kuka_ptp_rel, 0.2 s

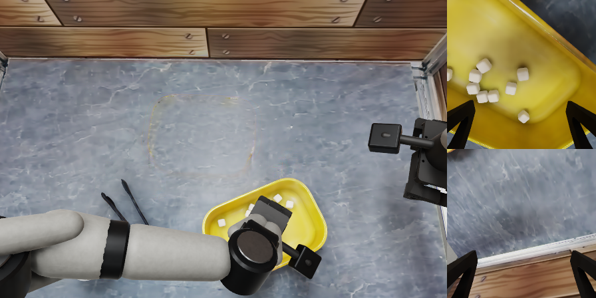R joints -74 66 -78 -97 11 35 -63, 423 -333 207, -1 0 -100, 96 -27 -1, 89. L joints -65 13 -93 -106 0 57 -51, 311 -67 90, 0 0 -100, -87 49 0, 87. Camera 254 -24 777, 33 4 -94, 4 -100 -3

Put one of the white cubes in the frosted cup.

R: GRIP(89.3)
L: PTP_REL {A1 3.02, A2 -1.53, A3 -2.10, A4 4.47, A5 -2.42, A6 -2.82, A7 1.33}
L: GRIP(77.7)
